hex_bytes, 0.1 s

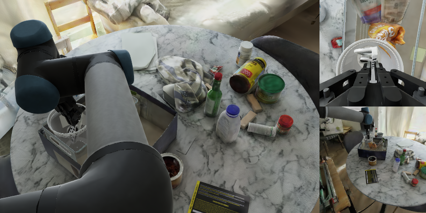R -244 651 517, 7 100 3, 85 -4 -52, 7. Camera 806, 0 76 65, 100 0 0

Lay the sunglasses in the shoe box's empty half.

8048027C0800800800FF4
